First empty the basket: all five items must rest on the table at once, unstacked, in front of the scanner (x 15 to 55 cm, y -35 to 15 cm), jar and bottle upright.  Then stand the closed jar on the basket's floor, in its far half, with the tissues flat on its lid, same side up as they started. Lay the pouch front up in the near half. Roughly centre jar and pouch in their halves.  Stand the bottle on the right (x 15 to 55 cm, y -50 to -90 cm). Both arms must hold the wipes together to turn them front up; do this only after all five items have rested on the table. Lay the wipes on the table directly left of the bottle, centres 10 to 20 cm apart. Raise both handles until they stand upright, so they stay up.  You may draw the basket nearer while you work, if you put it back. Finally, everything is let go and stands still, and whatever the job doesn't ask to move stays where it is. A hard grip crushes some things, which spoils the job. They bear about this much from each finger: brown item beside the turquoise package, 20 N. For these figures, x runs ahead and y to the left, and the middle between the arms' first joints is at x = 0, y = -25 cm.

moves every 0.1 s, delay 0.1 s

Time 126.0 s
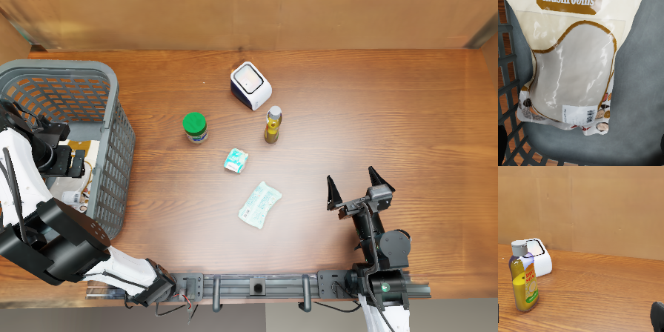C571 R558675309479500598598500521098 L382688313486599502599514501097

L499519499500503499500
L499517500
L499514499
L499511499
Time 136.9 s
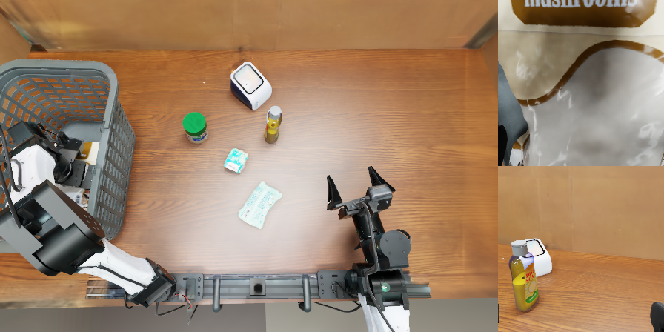C571 R558675309479500598598500521098 L374712315476597504597524495097

L501509497
L501508497
L501508497
L501494496
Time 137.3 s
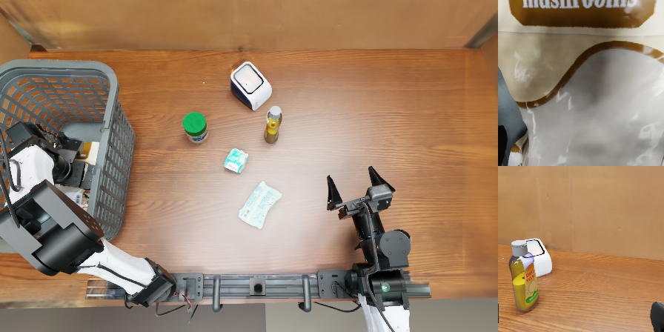C571 R558675309479500598598500521098 L374713315477597505597523494097

L501480496
L500466498
L496456503502500503500
L504455504503500510500
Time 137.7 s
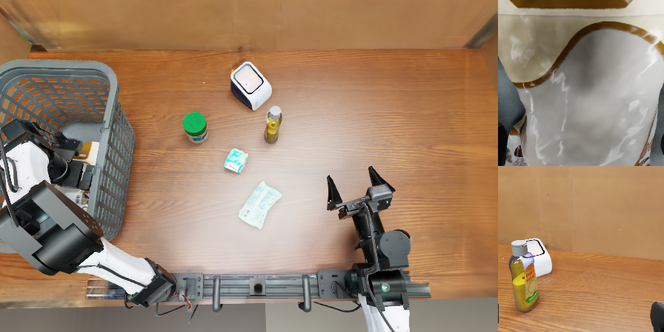C571 R558675309479500598598500521098 L375707313482598500598518494097

L513456502504500516500
L513465500503499515500
L509480496501498510500
L503494494500497505500
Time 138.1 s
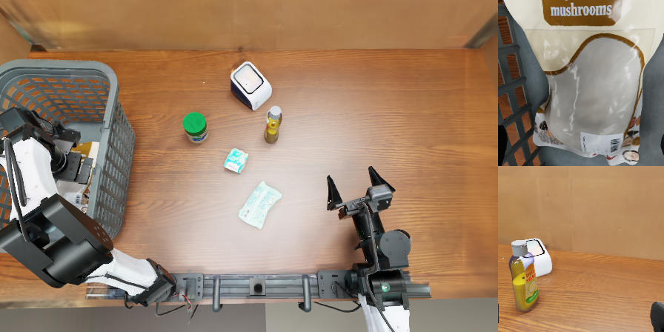C571 R558675309479500598598500521098 L378697315471596505595529493097

L502498493499497503500
L503497494500498503500
L503496495500498503500
L502495496500499503500
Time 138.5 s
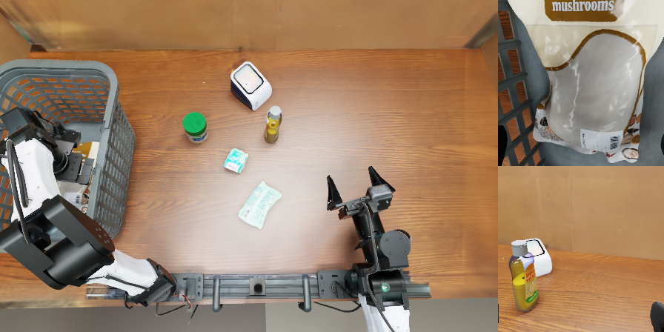C571 R558675309479500598598500521098 L378698314470595503595530494097

L500494498
L501497500
hold
hold
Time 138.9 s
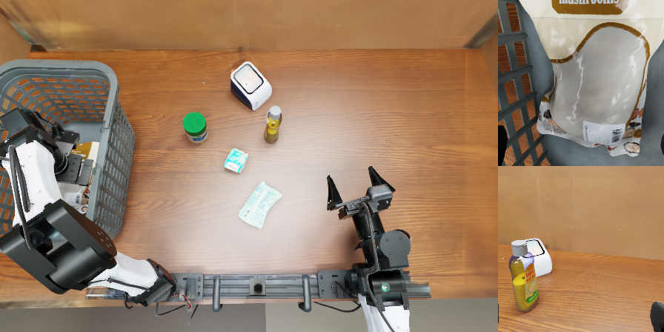C571 R558675309479500598598500521098 L378696313468595503594532495097

hold
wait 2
L499513500
L499524501500499500500
L500530499
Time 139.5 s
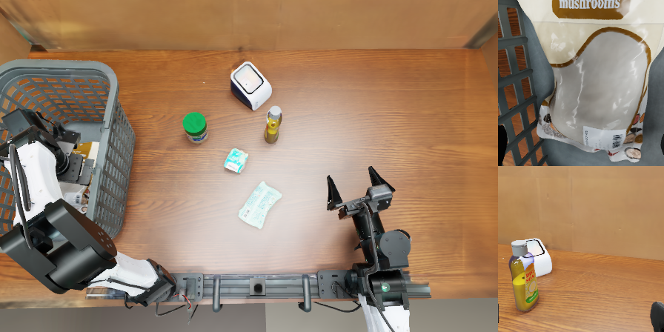C571 R558675309479500598598500521098 L378699314466594505594534495097

L501523498
L501523498497499497500
L501525498497500497500
L501527498497500497500
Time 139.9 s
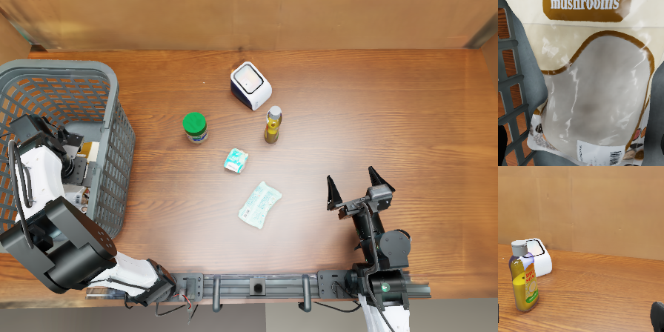C571 R558675309479500598598500521098 L378702314466594506594535496097

L502526497497500497500
L501523497497500497500
L501520497497500497500
L501519497497500497500
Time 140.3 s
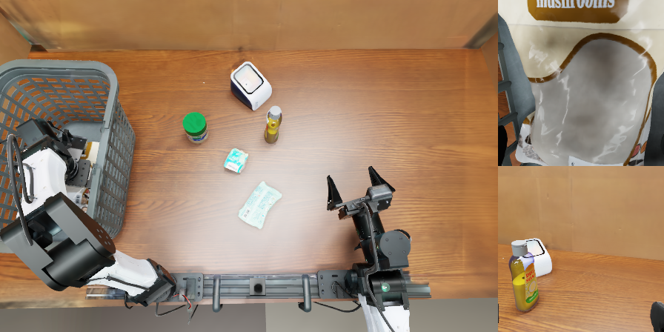C571 R558675309479500598598500521098 L378707314466594506594535496097

L501520498497500497500
L501521498497500497500
L501519497496500497500
L502516496496500497500
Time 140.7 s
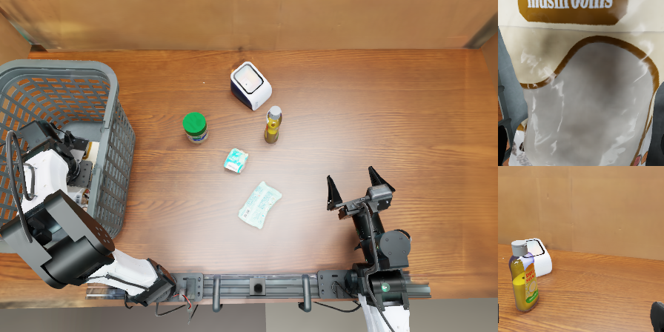C571 R558675309479500598598500521098 L378710314466594506594534496097

L501513497497500497500
L501512497497500498500
L501512497497500498500
L501512497497500498500
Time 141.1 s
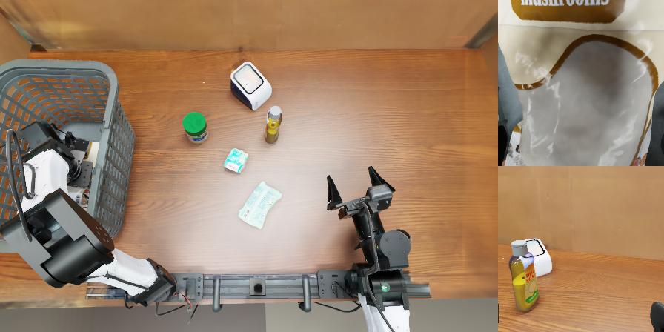C571 R558675309479500598598500521098 L378710314466594505594534496097

L501509498498500498500
L500505499
hold
hold
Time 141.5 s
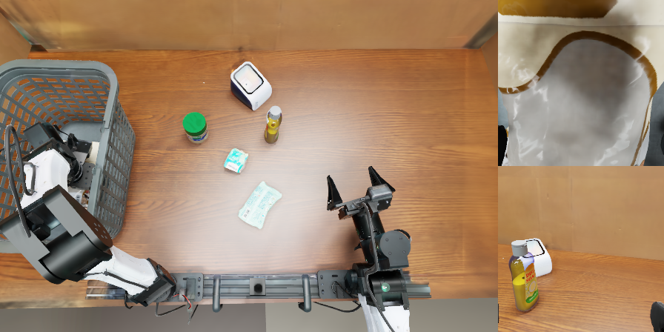C571 R558675309479500598598500521098 L378712314467594504594533495097

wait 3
L497500500
L494500500
L492500501
L490499501500500499500
L489498502501500498500
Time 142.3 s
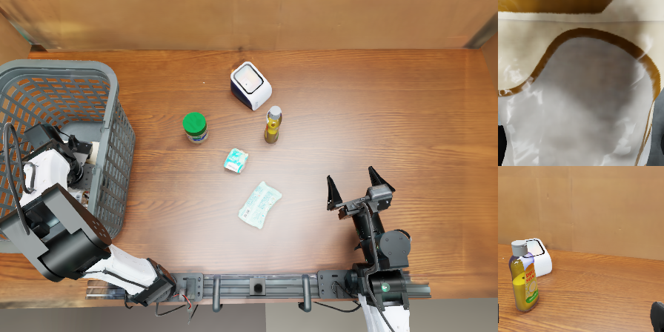C571 R558675309479500598598500521098 L378714313468595502595532495097

L489497503501500496500
L489498503502500495500
L489498503502499495500
L489499503502499495500
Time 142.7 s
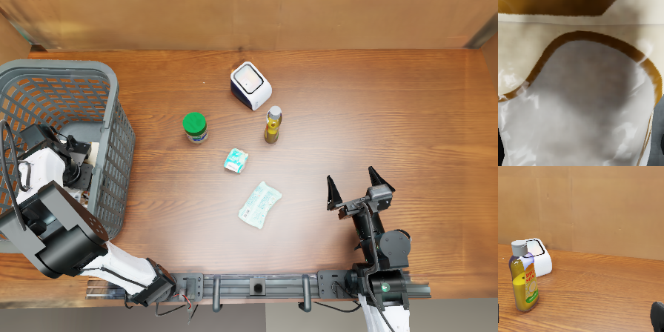C571 R558675309479500598598500521098 L377715313474596502596526494097

L489500503502499495500
L489499503501499497500
L491499502
L492499502
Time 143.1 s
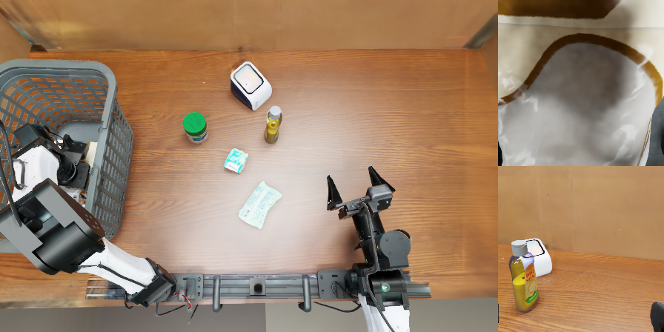C571 R558675309479500598598500521098 L376715314477597501597523494097

L492499501
L492499501
L492499501
L492499501
L493499501
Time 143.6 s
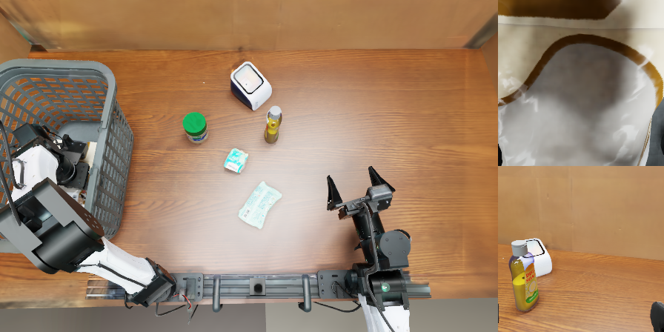C571 R558675309479500598598500521098 L376715314477597502597523494097

L494499501
L494499501501500500495
L494499501501499500495
L495499501501499500494
L496499501501499500494
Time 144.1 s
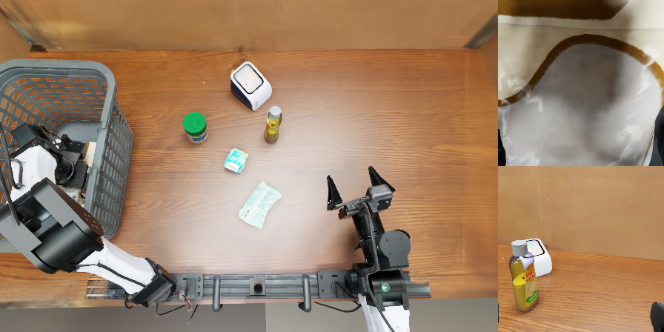C571 R558675309479500598598500521098 L375715314477597502597523494091

L497499501501500499495
L498500500
L498500501
hold
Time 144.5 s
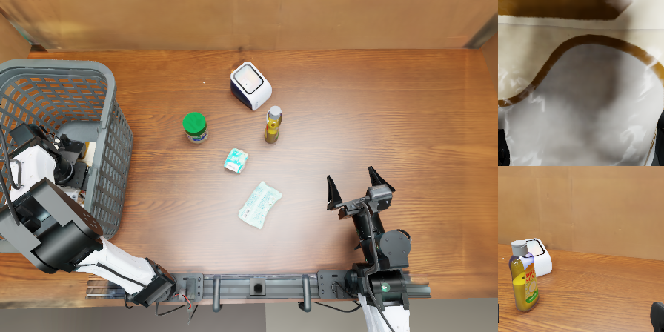C571 R558675309479500598598500521098 L375715314478597502597522494088

L498494500
L498488500
L498488501
L497490501
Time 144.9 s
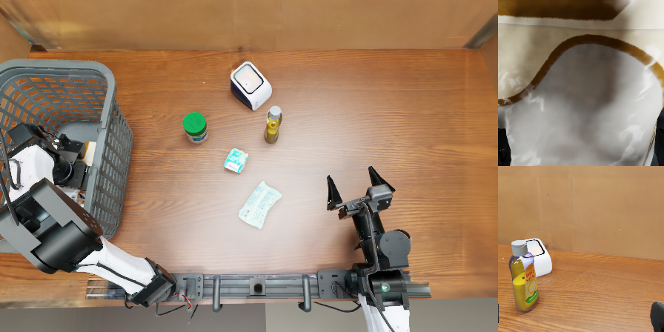C571 R558675309479500598598500521098 L375714313479598502598521494087

L497492502
L497492502
L497492502
L497492502
L497493502
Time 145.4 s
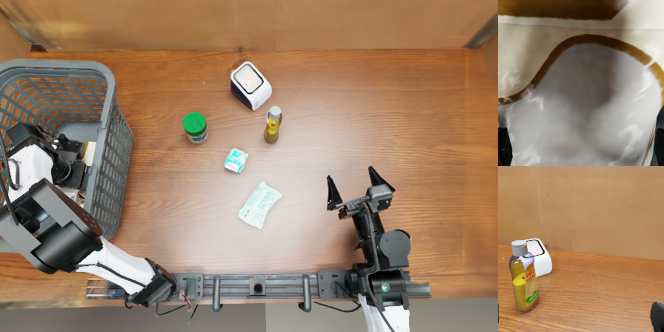C571 R558675309479500598598500521098 L375713313480598502598521494087

L497494502
L498494502
L498494502
L498495502
L498495502
L498496501
L499496501
L499496501
L499496501
L499496501
L499497501
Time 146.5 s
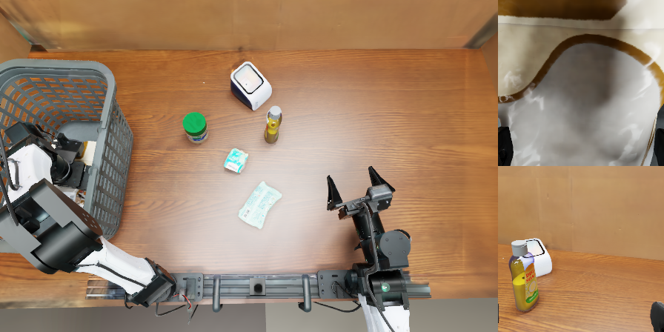C571 R558675309479500598598500521098 L375713314480598502598521494087

L499497501
hold
hold
L499500500500500501511
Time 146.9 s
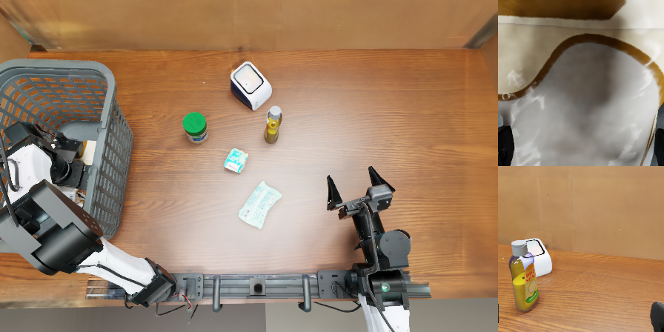C571 R558675309479500598598500521098 L375712314479598503598521494087

L499500500500500501511
L500500499499500501506
hold
hold
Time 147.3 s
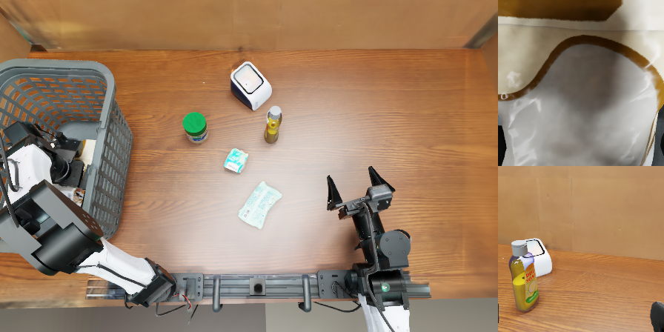C571 R558675309479500598598500521098 L374712314478598504597522495097

hold
L505499499
L508496499
L508488500
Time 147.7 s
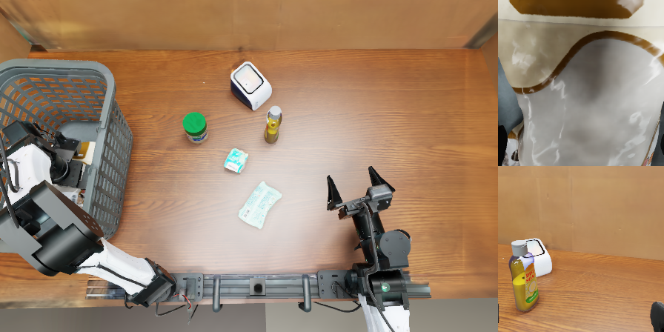C571 R558675309479500598598500521098 L373711314477597503597524495097

L507482500
L503475502
L501471502
L505473502501499505500
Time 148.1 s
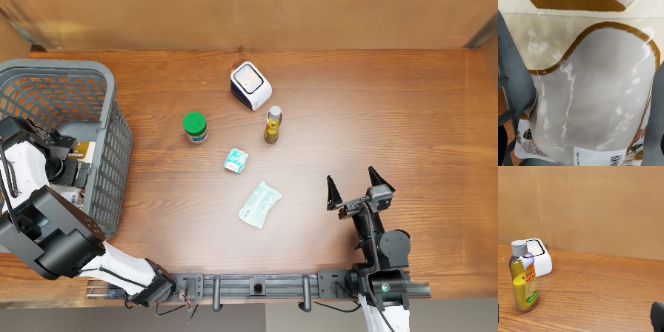C571 R558675309479500598598500521098 L374704313477597502597523495097

L511477501501500510500
L512488499500499508500
L513503495497499502500
L510515493495499498500
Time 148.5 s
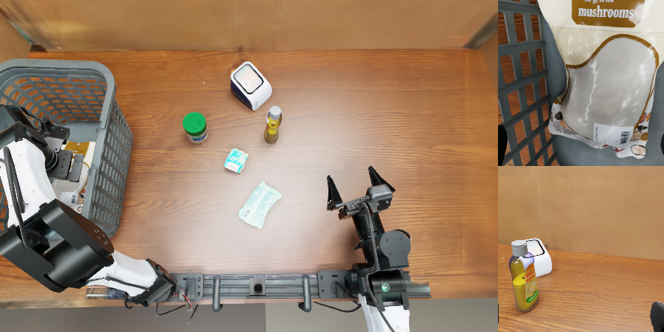C571 R558675309479500598598500521098 L373692315465593507593535497097

L510519493495500496500
L510518495496500496500
L511518495496500495500
L509514497497500496500
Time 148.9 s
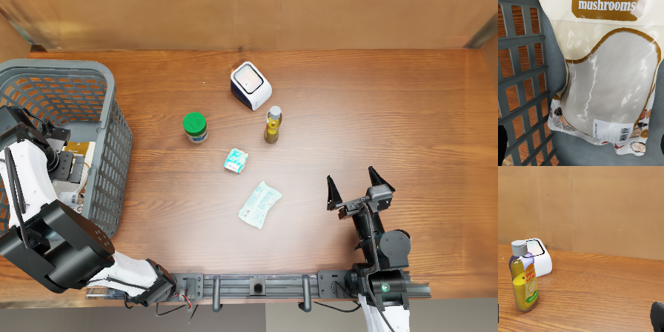C571 R558675309479500598598500521098 L374694314466594505594535496097

L506510499498500497500
L504508499
L502506499
L502506499
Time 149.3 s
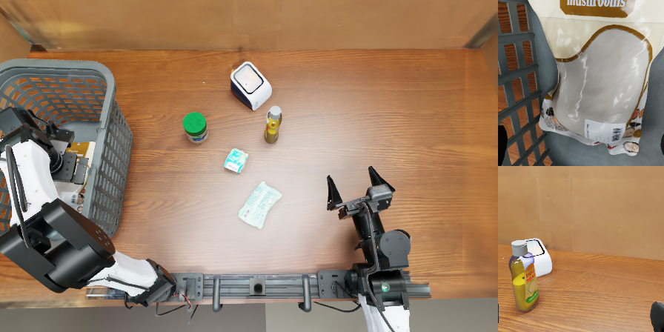C571 R558675309479500598598500521098 L375695314466594504594534496097

L502505499
L501503499
hold
hold
